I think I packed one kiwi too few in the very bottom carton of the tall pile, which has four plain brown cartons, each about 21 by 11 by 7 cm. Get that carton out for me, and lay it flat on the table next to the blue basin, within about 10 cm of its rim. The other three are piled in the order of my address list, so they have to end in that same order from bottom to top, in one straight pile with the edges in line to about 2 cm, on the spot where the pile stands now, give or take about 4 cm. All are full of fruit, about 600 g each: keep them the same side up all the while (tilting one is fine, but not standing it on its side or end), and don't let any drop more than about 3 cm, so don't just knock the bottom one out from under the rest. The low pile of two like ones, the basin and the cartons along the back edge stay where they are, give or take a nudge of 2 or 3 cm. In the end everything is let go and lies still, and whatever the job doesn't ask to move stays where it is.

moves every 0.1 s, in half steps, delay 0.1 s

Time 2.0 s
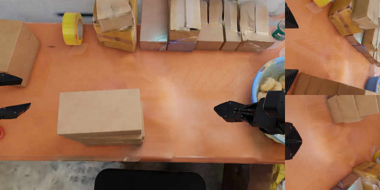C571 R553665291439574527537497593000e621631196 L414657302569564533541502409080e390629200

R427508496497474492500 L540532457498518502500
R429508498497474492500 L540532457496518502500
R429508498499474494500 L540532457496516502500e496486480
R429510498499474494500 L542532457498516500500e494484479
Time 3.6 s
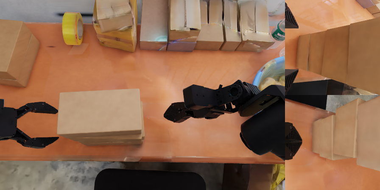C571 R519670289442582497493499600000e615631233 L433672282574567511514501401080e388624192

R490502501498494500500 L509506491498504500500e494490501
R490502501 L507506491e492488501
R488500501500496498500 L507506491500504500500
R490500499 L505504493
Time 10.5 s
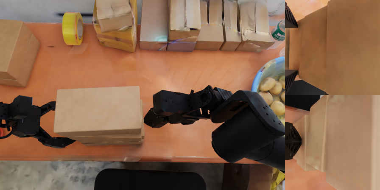C571 R503668284443582497494500600000e602636243 L448671282573568505507500400081e386623197

R478478498501488508500 L539478512503506492500
R481478506503488508500 L542476520501506490500
R485478514503488508500 L547476527501506490500
R488478519501490508500 L550476533503506490500
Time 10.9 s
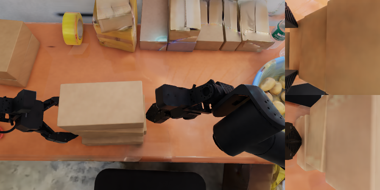C571 R505669289444583497494500600000e603635244 L450671286573568505507500400081e385623202

R491476527501490510500 L555476540503506490500
R491478531501488510500 L557474544503506490500
R491478531501488508500 L557474546503506490500
R491478531499488508500 L557474546503506488500
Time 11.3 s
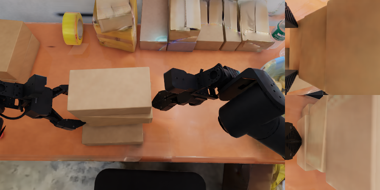C571 R510669299443582497494500600000e605633245 L455671296573569506507500400081e384623213

R489476531499490508500 L559472548503506488500
R490476533501490510500 L559472548503506490500
R488478534501488510500 L560474550503506490500
R485482532501488510500 L559480548503508490500
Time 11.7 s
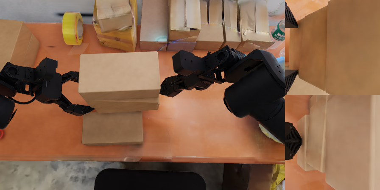C571 R516669311443582496494500600000e605630249 L462671309573568505507500400081e388626226

R481490532501490510500 L559488548503506490500
R477498531499490510500 L557496546503506490500
R470512517499490510500 L554510532503506490500
R462522504501488512500 L549522523505506489500
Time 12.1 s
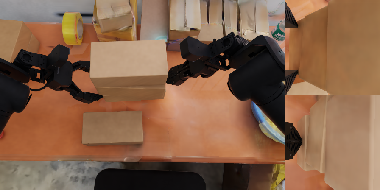C571 R521673321443582497494500600000e604629250 L467676319573568505507500400081e394631235

R455528491501488512500 L543526507503506490500
R452528481499490510500 L540526500503506490500
R447518480499488510500 L538516498505506489500
R447512480499488512500 L538510498503506488500
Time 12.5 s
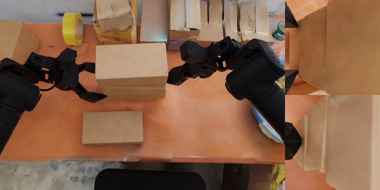C571 R522683323444582496494500600000e602631250 L468686321573568506507500400081e398635237

R447506480501490512500 L536502498503506488500
R449502479501490512500 L536498498503506490500
R456498483501490510500 L532492501505506491500
R460496486501492508500 L528492501505504491500
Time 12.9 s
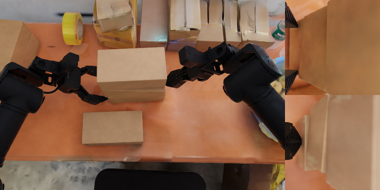C571 R522688323443582496493500600000e601632249 L467691321573568505507500400081e400636237

R467494490501494508500 L522490500503504492500
R473492491501496506500 L518490498501504494500
R477492492501496506500 L516490498501502494500
R477490494501496506500 L516490500501502494500
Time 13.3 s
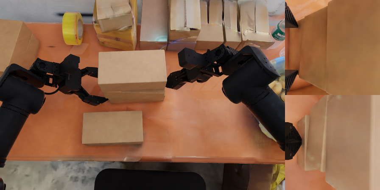C571 R522690323443582496494501600000e601633248 L467693320574568505507500400081e401637237

R481492496 L514490500
R486494498500498504500 L512492501502502498500
R488496499 L510494501
R492498499500500502500 L506496499
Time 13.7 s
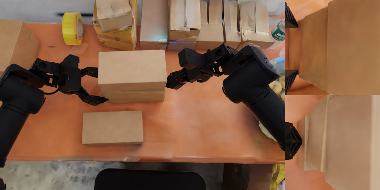C571 R522690323443582496493500600000e601633248 L467693320574567505507500400081e401637237

R494498501 L504498500
R494498501500502500500 L504498500
R494498501 L506498499
R492498499 L506498499
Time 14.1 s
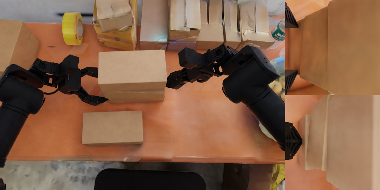C571 R522690323443582496494501600000e601633248 L467693321574567505506501400081e401637237

R494498499 L506498499
R494498499 L506498499
R494498499 L506498499
R494498499 L506498499
R494498499 L506498499
R494498499 L506498499
R504498502 L496498500498500500500
R514498502 L488498499
R524496497 L476494499
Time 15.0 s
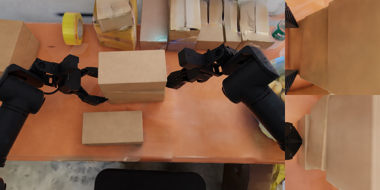C571 R522690323443582496493500600000e602633248 L467692320574567504506500400080e400636237

R533496490 L468492497
R535494472 L451488495
R536492458500502500500 L439484493
R528494445 L431482493
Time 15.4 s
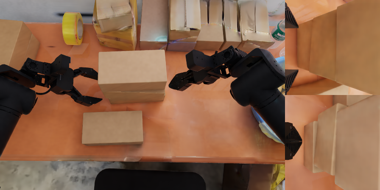C571 R528688319443582497494500600000e607632243 L458690319574567504505500400080e397634235

R519494438 L433482491
R511496434498502500500 L437486479500500502500
R509496437 L440490470
R501498436 L453494455
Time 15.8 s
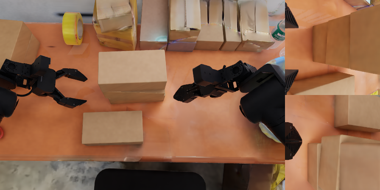C571 R530687306443582497495500600000e613632234 L446687315574567504505500400080e392630230

R497498436 L462498446500502500500
R485498437498502500500 L475504438
R478500442 L481506438
R466502449 L489508433
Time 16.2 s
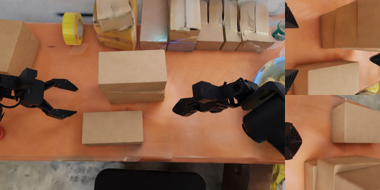C571 R527686294442582498496500600000e616633227 L440687303574567503504500400080e386625222

R459504456 L493510432
R471504471 L495506458
R474504479 L496504464
R472506483500502498500 L496502464
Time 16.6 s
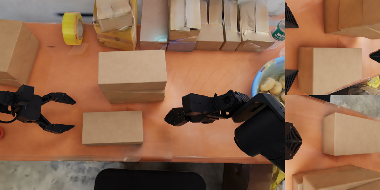C571 R521686289442582498496500600000e614635226 L440688294574567503504500400080e384622214

R466502480 L496506460
R481500488 L498502478
R485502494 L498502482500502500500
R485502494 L498502482
